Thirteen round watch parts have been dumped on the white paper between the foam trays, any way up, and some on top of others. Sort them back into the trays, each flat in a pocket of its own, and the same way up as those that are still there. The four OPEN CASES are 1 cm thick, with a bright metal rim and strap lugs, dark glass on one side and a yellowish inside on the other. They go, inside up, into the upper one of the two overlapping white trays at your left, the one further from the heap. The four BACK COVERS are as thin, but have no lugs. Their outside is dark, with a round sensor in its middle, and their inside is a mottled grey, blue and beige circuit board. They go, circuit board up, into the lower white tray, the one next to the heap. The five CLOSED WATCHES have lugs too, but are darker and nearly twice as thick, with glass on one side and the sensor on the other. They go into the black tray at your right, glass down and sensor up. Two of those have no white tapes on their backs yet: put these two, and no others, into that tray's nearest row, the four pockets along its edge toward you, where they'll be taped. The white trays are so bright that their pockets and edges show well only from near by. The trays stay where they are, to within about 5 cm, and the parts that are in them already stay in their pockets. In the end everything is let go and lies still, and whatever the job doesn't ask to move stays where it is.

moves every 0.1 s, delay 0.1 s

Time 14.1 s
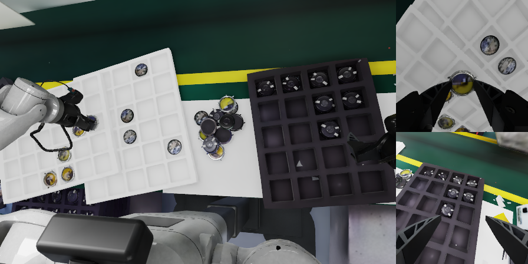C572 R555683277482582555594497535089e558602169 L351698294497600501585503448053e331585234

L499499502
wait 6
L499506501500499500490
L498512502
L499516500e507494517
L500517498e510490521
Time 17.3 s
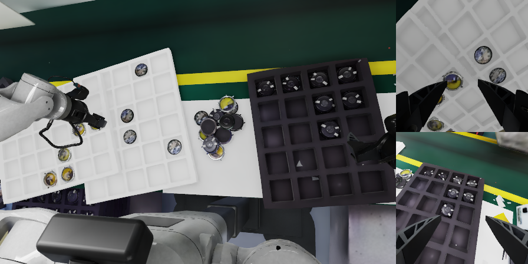C572 R555683277482582555594497535089e558602169 L361697297498600501591502458075e340576245

L566503506499493499500
L566504505499493500500
L565503505499492500500
L565503505499492500500
L565503507500493500500
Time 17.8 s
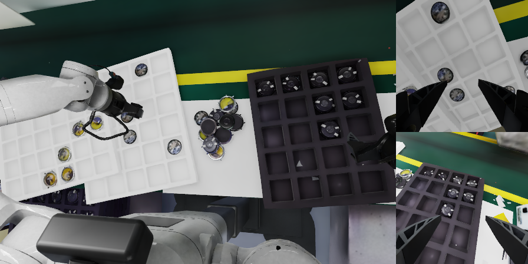C572 R555683277482582555594497535089e558602169 L394697300499600500597501475075e356572263

L566503508500493500500
L566502508500492500500e532518529
L566502508500492500500e518535527
L568504506500491498500
L569505505499491498500
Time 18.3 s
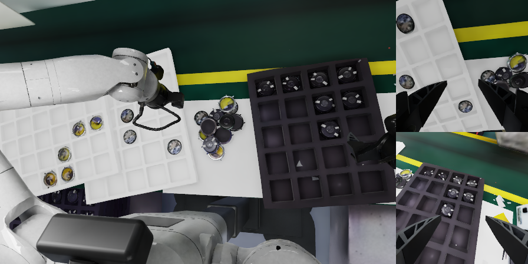C572 R555683277482582555594497535089e558602169 L426697304497600502599503490075e373580277

L569506503498490497500e519572522
L569508502498490497500
L559509501498492498500
L550509502499494499500e536535508
L532507502500495499500e523531503
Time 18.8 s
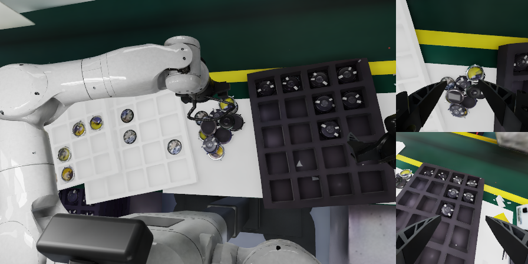C572 R555683277482582555594497535089e558602169 L457699306499600501600501506075e385605286

L522506499499497499500
L509504501
L504501501e502507499
Le498506499
hold
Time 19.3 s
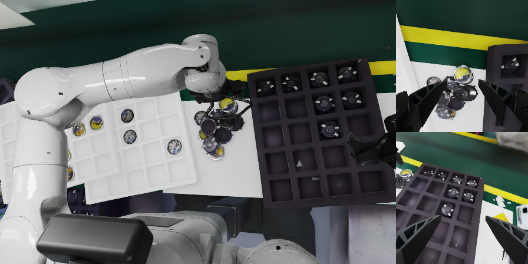C572 R555683277482582555594497535089e558602169 L465701306500600500600500509075e391613287

L499500502
L499500502
L499500502
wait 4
L500503500500506500487
L500505500500512500487
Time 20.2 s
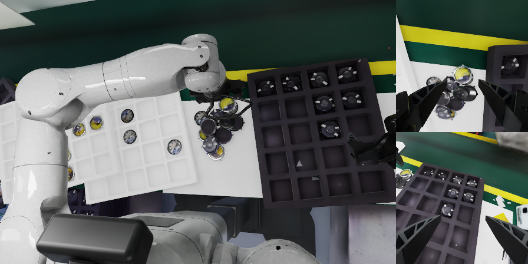C572 R555683277482582555594497535089e558602169 L465701307500600500600500508073e391614287

L500509499500518500492
L500511499500522500500e500512498
L500510499500521500500e500513498
L501510497499518500500
L500509499499516500500
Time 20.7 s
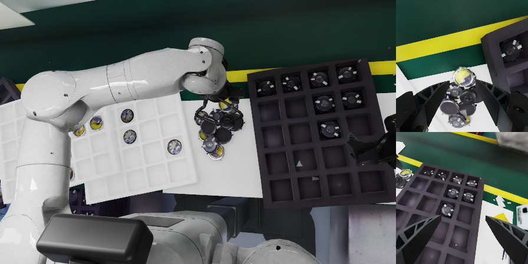C572 R555683277482582555594497535089e558602169 L464705307500600501596500473064e391617286

L500509499500514500500
L500513499500507500500
L500517498
L500517497
L501514497
